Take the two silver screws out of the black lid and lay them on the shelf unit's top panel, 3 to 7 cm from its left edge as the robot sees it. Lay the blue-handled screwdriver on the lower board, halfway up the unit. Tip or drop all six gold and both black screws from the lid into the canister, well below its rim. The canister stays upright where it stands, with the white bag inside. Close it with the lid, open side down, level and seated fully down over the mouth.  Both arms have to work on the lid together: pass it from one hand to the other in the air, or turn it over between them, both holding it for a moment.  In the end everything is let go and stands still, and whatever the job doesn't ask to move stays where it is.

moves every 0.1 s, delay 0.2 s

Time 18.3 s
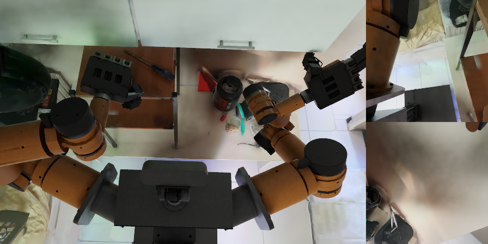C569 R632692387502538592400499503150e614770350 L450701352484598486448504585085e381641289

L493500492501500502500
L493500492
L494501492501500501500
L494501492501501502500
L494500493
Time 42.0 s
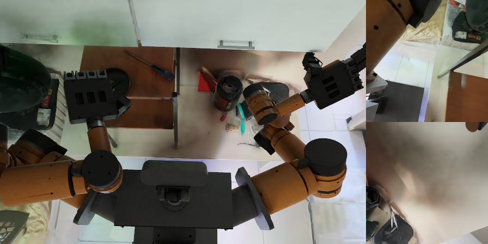C569 R632692387502538592400499503150e614770350 L436697346483598512426479564009e391647272

L501495501496504501500
L501498501
Le499501496
hold
hold
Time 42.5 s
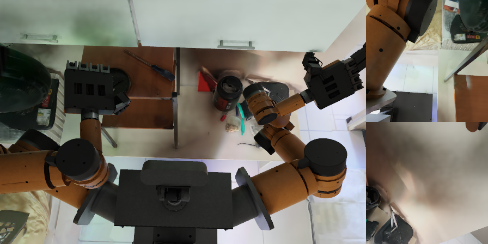C569 R632692387502538592400499503150e614770350 L437693347480598506434482573009e383644277

hold
hold
L502500502498500498540
L505500504496500495540
L510502508492500491540
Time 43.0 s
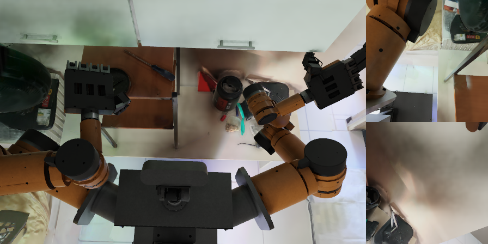C569 R632692387502538592400499503150e614770350 L437693347481598505433483573023e383644277

L513503512489500487540
L510505510492500490540e494497511
L506507506495500494537e498499503
L502504503498499497519
hold
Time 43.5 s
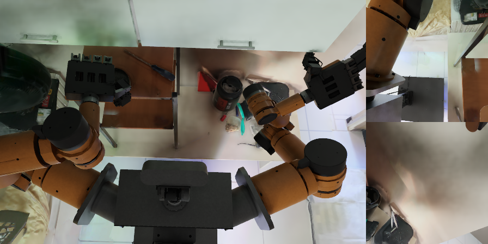C569 R632692387502538592400499503150e614770350 L442695351497600491433505574111e381642284

hold
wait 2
L501502503
L501504506
L500508510
L500512514
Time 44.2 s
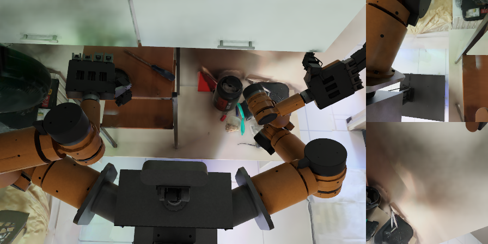C569 R632692387502538592400499503150e614770350 L443696352499599489432507573123e381641285

L500512510
L499511505
L498508503
L498506503
L499503502
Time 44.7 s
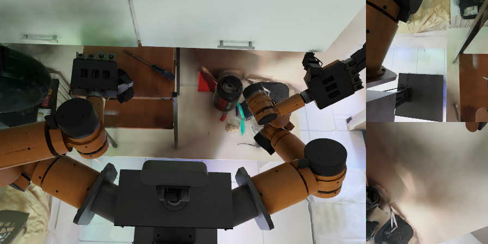C569 R632692387502538592400499503150e614770350 L443702357499599489432507573123e382641287

hold
hold
hold
L500500500500500500486
L500500500500500500486
hold
